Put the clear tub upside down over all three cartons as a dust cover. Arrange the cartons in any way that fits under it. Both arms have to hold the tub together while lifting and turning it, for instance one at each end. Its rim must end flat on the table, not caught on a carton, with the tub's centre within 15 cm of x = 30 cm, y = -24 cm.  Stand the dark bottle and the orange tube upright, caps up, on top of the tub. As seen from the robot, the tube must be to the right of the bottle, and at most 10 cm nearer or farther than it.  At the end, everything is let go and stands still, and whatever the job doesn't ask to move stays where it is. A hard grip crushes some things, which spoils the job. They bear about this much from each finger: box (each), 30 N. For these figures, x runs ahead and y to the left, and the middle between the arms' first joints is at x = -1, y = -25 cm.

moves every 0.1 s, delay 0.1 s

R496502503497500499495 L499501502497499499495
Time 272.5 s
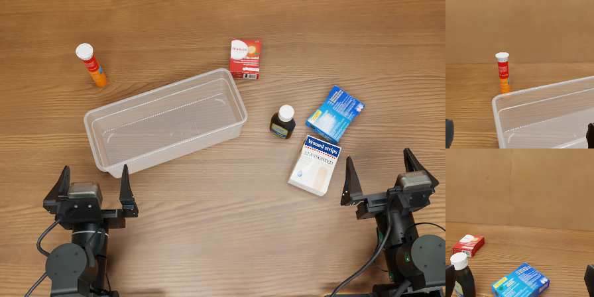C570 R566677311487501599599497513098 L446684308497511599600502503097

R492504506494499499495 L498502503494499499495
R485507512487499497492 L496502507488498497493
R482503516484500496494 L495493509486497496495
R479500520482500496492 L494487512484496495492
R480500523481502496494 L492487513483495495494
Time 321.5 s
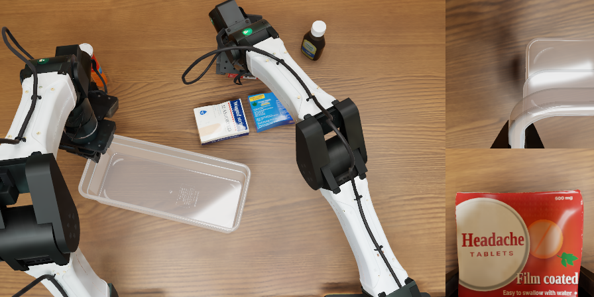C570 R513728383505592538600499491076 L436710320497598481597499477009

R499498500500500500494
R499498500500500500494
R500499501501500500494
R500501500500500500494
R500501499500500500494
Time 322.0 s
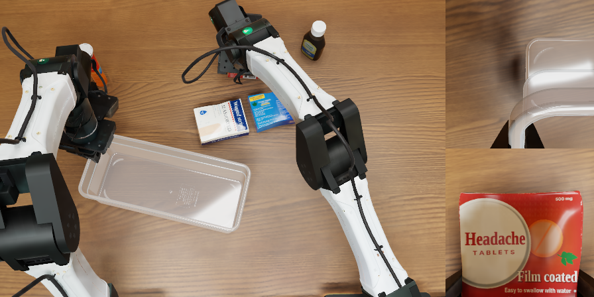C570 R513727383504592538600499491067 L436710320497598481597499477009

R500501499500500500495
R500501499500500500507
hold
R501502499
R501501498
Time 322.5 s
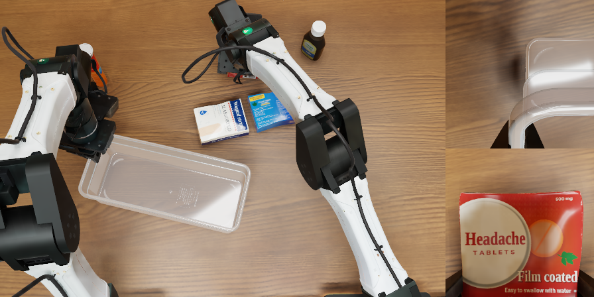C570 R513727383504592539600499491067 L436710320497598481597499477009

R501501498
R501501499
R501502498
R501501499
hold
hold
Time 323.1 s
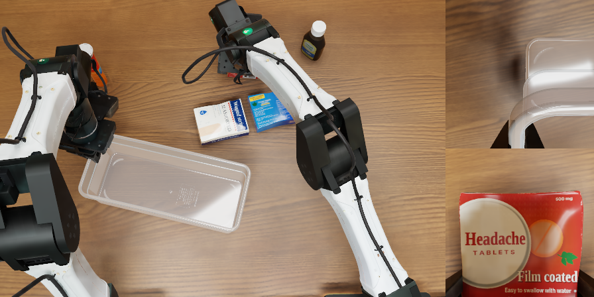C570 R513727383504592539600500491067 L436710320497598481597499477009

R501501499
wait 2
R502495497
R502489496
R504473490499498500500
R504456487500495500500
R502434484502488501500
R497416487505481503500
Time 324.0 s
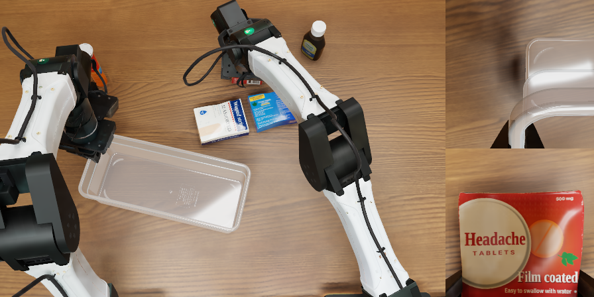C570 R516725376506594532600496495067 L436710320497598481597499477009

R494424495507484504500
R493424494508481505500
R494429488505478503500
R495439483503474502500
R492443488505472504500
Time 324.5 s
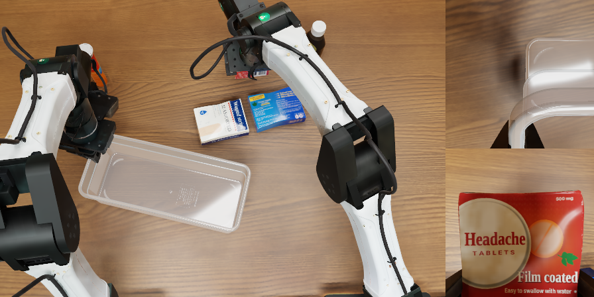C570 R515704370496595532598498518067 L436710320497598481597499477009

R490454491507470505500
R492468489505470504500
R491479489504469503500
R490482490504469504500
R489480491505469504500
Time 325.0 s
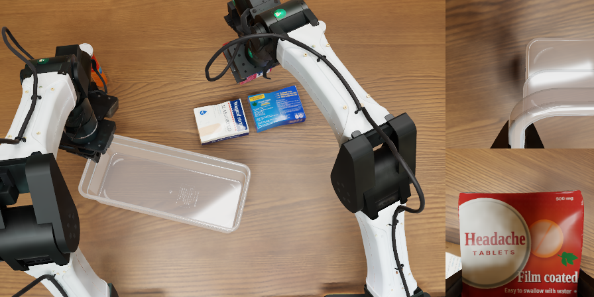C570 R514700365484595527586500551067 L436710320497598481597499477009

R488476492507469505500
R488473492507469506500
R488474491507468506500
R489475491506468506500
R490477488506468505500
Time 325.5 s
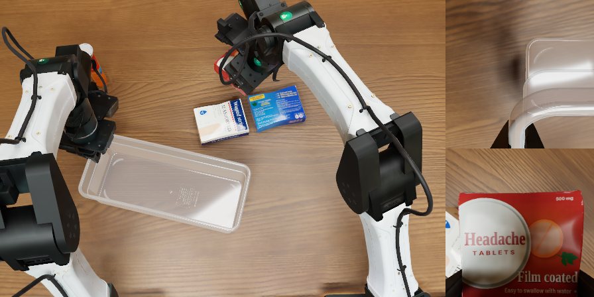C570 R511700361473595519563503578067 L436710320497598481597499477009

R489478489506469506500
R489478489506469506500
R489480488505469506500
R489481491506469506500
R486485493506468507500
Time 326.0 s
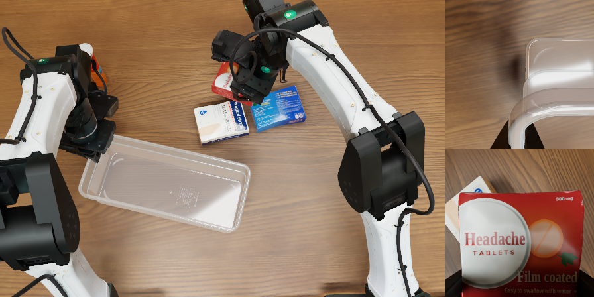C570 R510700354467594506532506595067 L436710320497598481597499477009

R484491493506468507500
R482504490505469506500
R480514487504469505500
R480520483503470505500
R481525480501472504500
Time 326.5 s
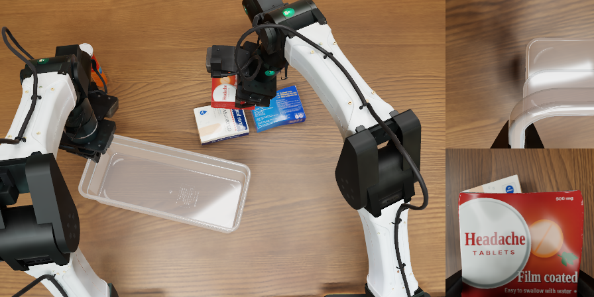C570 R508703351463593497497502600067 L436710320497598481597499477009

R482519484500479504500
R483517490501485504500
R486515495502490504500
R487515495501492504500
R488512495500494503500
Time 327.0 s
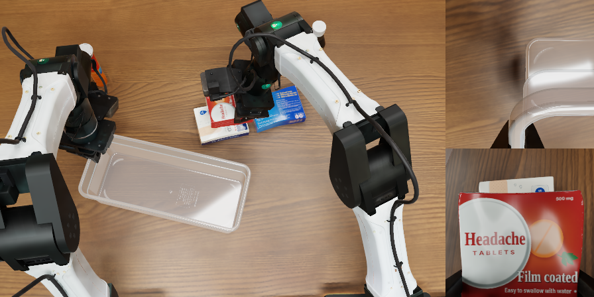C570 R506711347464593491481502598067 L436710320497598481597499477009

R488510495500495503500
R488509496500496503500
R488509496500497503500
R488509497500497503500
R489508497500497503500
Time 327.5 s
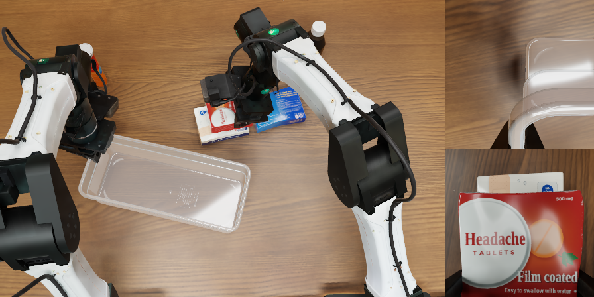C570 R505715346464593490479502598067 L436710320497598481597499477009

R489507497500497503500
R489506497500497503500
R489504497500497503500
R489502497499497503500
R489501497500497503500
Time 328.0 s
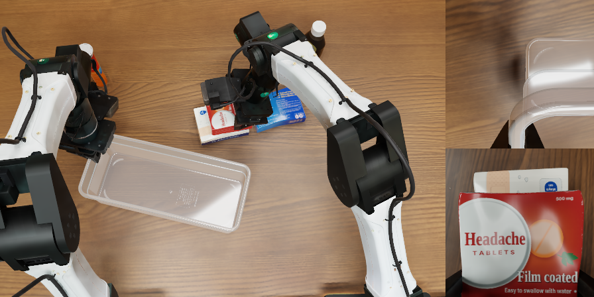C570 R505717346464593490479502598067 L436710320497598481597499477009

R488500498500497503500
R489499498500497503500
R490499499500498503500
R493498501
R494498502
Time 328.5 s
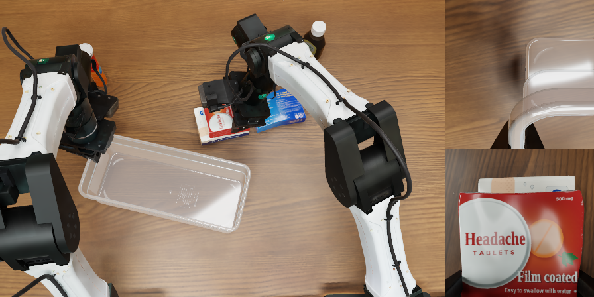C570 R504718345463592488477503597067 L436710320497598481597499477009

R496498502
R497497503
R499497503
R500498502
R501498501
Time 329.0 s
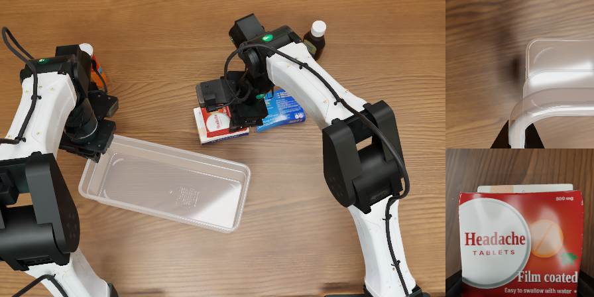C570 R503718345462592488476502597067 L436710320497598481597499477009

R501498501
R501499501
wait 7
R501499501500500500531
R501499501500500500531
R500499500500500500517
hold
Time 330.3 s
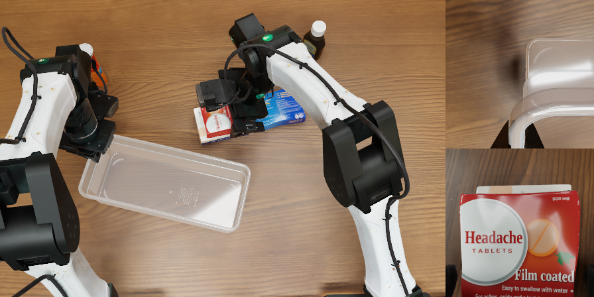C570 R502718346461592489476502597096 L436710320497598481597499477009

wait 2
R502496500
R503492501
R507483502
R510476502
R514466505
R517456508502502501500
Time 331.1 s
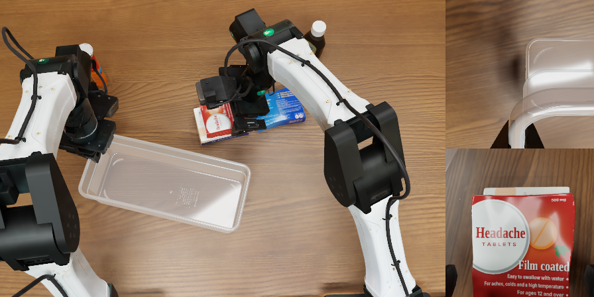C570 R504713345463592486475504597096 L436710320497598481597499477009

R512444508505507501486
R507436505506512500486
R500429500506518499488
R497426497506524498494
R499446489502527496494
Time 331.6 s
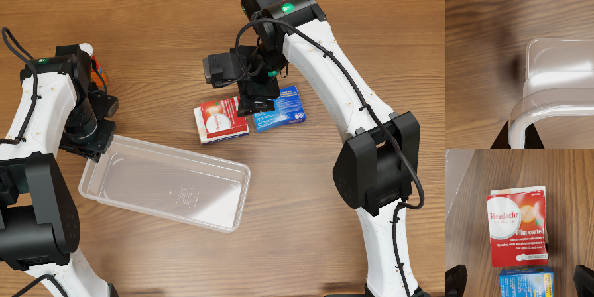C570 R507694347462592493486501599080 L436710320497598481597499477009

R501467480497528495500
R506488474492528494495
R512503469488529493500
R512509470488529493495
R512508469489529493500
